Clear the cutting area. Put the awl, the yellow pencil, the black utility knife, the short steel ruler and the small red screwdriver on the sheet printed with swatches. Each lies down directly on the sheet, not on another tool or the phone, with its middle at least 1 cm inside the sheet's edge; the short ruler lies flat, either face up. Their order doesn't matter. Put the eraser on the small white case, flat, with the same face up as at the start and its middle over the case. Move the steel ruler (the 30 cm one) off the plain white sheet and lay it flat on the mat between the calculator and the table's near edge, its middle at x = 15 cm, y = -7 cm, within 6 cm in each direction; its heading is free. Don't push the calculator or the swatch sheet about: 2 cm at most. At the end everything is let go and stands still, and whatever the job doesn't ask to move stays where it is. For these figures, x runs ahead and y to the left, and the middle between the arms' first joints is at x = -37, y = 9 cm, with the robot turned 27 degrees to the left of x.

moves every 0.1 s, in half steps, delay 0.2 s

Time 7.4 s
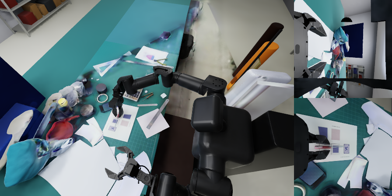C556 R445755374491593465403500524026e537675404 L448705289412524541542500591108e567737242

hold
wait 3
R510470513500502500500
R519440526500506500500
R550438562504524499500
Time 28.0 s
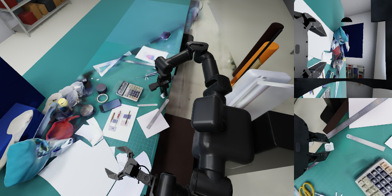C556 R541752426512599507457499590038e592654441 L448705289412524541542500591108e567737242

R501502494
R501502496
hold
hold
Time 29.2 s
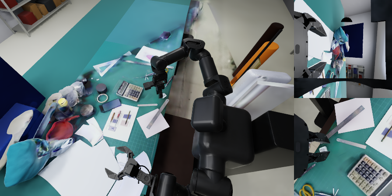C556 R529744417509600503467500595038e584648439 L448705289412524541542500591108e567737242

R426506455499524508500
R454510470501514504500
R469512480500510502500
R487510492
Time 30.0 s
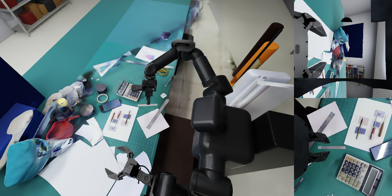C556 R506744401499600500495500600038e567643432 L448705289412524541542500591108e567737242

R502502504
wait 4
R494530499
R488558500
R494562497
R498550496
R499534494
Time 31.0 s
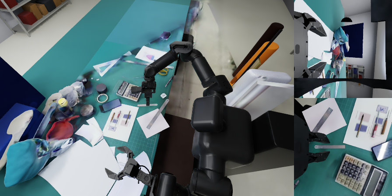C556 R505752402499600500496500600038e565646432 L448705289412524541542500591108e567737242

R499522494
R498510496
R498504496
R500504498
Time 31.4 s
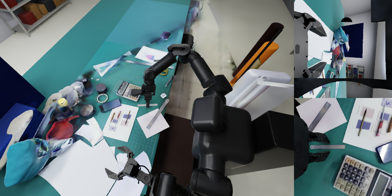C556 R504757402500600500496500600039e563648431 L448705289412524541542500591108e567737242

R500504498
R500504498
R500504498
R502504498
R502504498
R500500498500498498461
R500498498500498498461
R501500496500498500468
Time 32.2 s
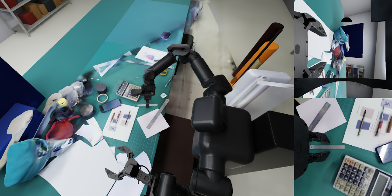C556 R504758402500600500496500600039e563648431 L448705289412524541542500591108e567737242

R504496498500500500482
R502496500500500500482
R502496500500500500482
hold
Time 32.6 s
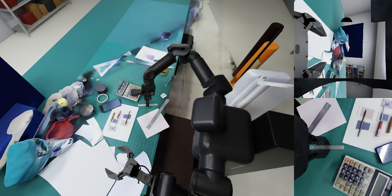C556 R504757402500600500496500600019e563648431 L448705289412524541542500591108e567737242

hold
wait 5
R493472493500494500490
R488444487500490500490
R458440457500460502490
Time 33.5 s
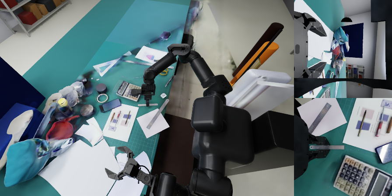C556 R505756402500600500495500600019e562647430 L448705289412524541542500591108e567737242

R435454430500434502490
R426474413500424502490
R433490416500424500490e426514439
R441500419500426498490e438516443
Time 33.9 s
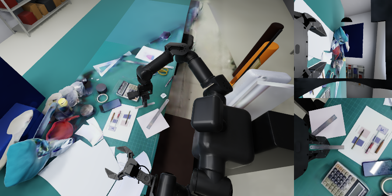C556 R496746393500600500463500593019e554643424 L448705289412524541542500591108e567737242

R443500415498426500490
R442506413500424500490
R440510411502422500490
R448520426502436500490
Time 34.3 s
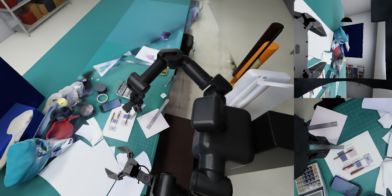C556 R483746377499600499421500561019e542644413 L448705289412524541542500591108e567737242

R456528443502454500490
R474534473502478498490e479532474
R493540489502494498490e487540490
R501534496
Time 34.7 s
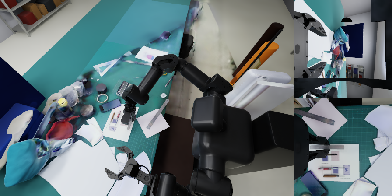C556 R473749363499600500403499525019e535643402 L448705289412524541542500591108e567737242

R502522498
R500510498500500500515
R500504498500500500515
R498502498500500500513
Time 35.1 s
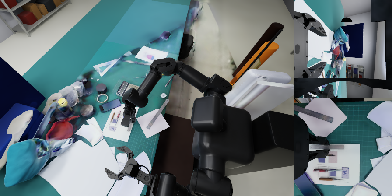C556 R473754363500600500403500524019e534648401 L448705289412524541542500591108e567737242

R499502496500500500506
R499502496
hold
hold
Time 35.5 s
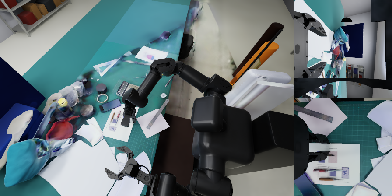C556 R472754363500600500403500524032e534648401 L448705289412524541542500591108e567737242

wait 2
R508468503
R517436506500502500500
R558432525498512502508
R600446540500520502508
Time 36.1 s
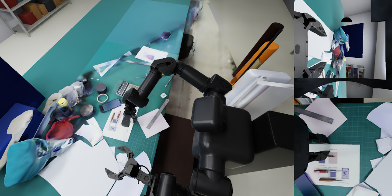C556 R474754362501600500403501524032e534647401 L448705289412524541542500591108e567737242

R629472550500524500513e571516596
R631484544498522500509e574536591
R637498543496524499506
R635500543498524500500
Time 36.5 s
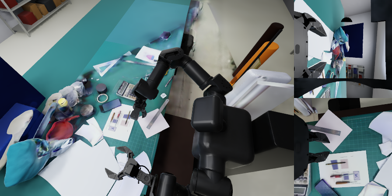C556 R494743371500600501408499538042e546644416 L448705289412524541542500591108e567737242

R616500540498520500500
R599502536498516498500
R566506526500510500500e554490529
R545510519500506500500e537484518
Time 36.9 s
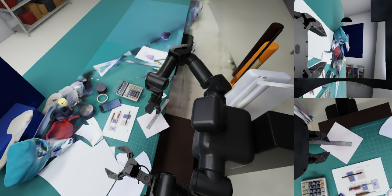C556 R519743379500600500415500552045e561650430 L448705289412524541542500591108e567737242

R519504510
R507500505
R500498498
hold
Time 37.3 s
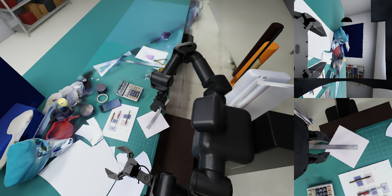C556 R526744382500600500417500555045e569649434 L448705289412524541542500591108e567737242

hold
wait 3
R504528501
R506556501
R514564500
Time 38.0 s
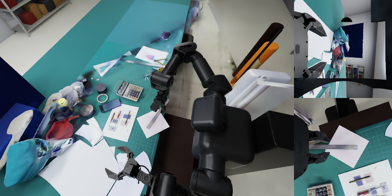C556 R526745382499600500417500555045e569649434 L448705289412524541542500591108e567737242

R512554498
R508536499
R504526499e491496495
R502512500e491490495
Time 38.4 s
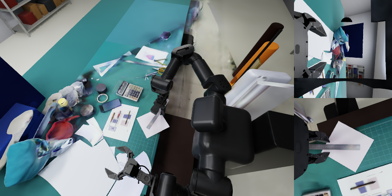C556 R527755382499600500417500555045e568653434 L448705289412524541542500591108e567737242

R501502504
hold
hold
R500504500
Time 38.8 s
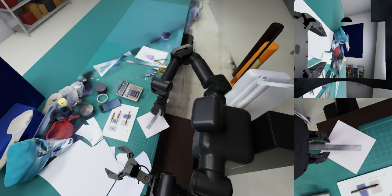C556 R527757382500600500417500556045e567653434 L448705289412524541542500591108e567737242

R500506500
R500506500
hold
hold
hold
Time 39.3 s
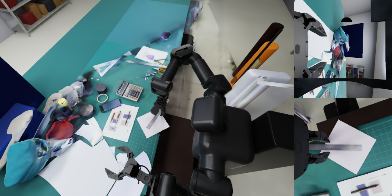C556 R527757382500600500417500555045e567653434 L448705289412524541542500591108e567737242

R500498500500500500460
R500492500500500500460
R502494500500500500460
R504498501502500498474
R502498502502500500474
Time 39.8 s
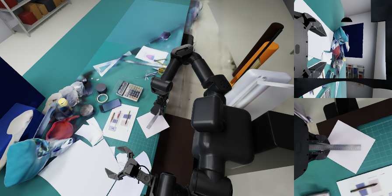C556 R527757382499600500417500555027e567653434 L448705289412524541542500591108e567737242

R498498502500500500474
hold
hold
hold
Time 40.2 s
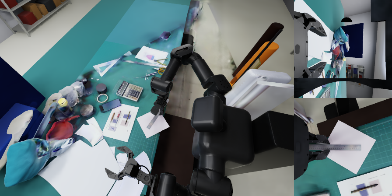C556 R527757382500600500417500555027e567652434 L448705289412524541542500591108e567737242

hold
R500468502
R499436506
R484416536500496502490
R478414565
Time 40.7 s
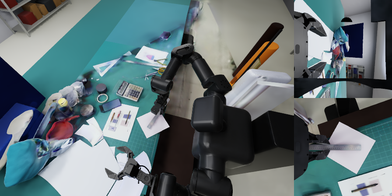C556 R528753383501600500417501556027e569651434 L448705289412524541542500591108e567737242

R473440588501498504490
R476466594501496504490
R483490603500496500490
R482500609500496500490
